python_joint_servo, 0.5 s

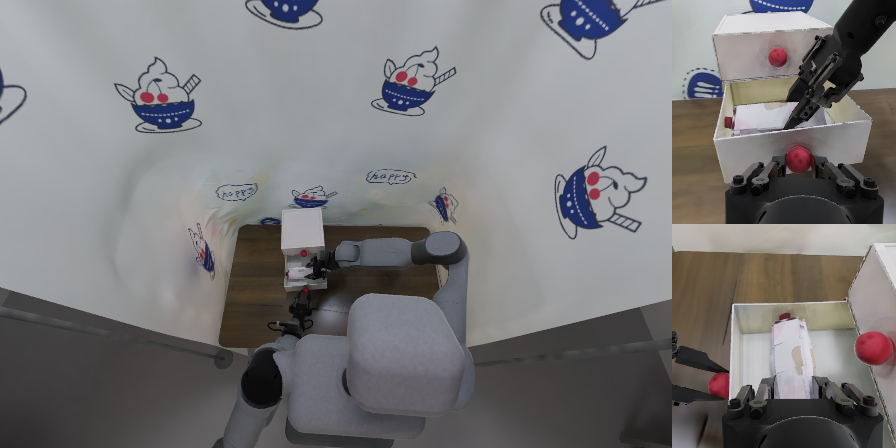R joints 29 78 -94 90 77 -20 -11, 405 199 125, 0 57 -82, 100 6 5, 40. L joints 109 -70 -22 -127 -12 14 -15, 322 191 122, 88 -7 -47, -7 -100 0, 29. Camera -10 60 1362, 47 2 -88, 6 -100 2
right.servo_j([0.507, 1.368, -1.637, 1.565, 1.343, -0.357, -0.195])
right.gripper.move(0.040)
left.servo_j([1.910, -1.217, -0.389, -2.222, -0.203, 0.249, -0.266])
left.gripper.move(0.029)

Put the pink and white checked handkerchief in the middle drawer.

right.servo_j([0.633, 1.225, -1.622, 1.717, 1.352, -0.395, -0.245])
right.gripper.move(0.042)
left.gripper.move(0.018)
